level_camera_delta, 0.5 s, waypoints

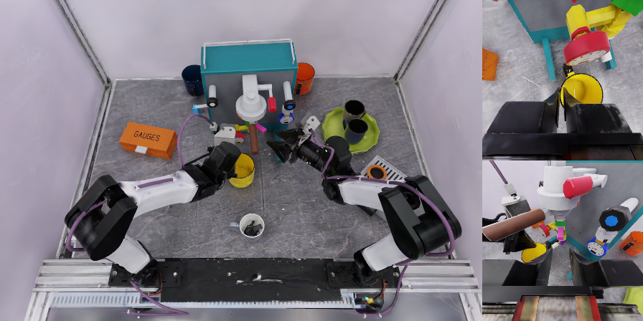R 79 776 509, -77 0 63, 63 1 77, 37. L -64 865 483, 14 59 80, 99 -3 -15, 5. Camera 952, -2 87 49, 100 2 0

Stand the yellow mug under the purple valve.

R500500500500500500501 L499510499499500501495
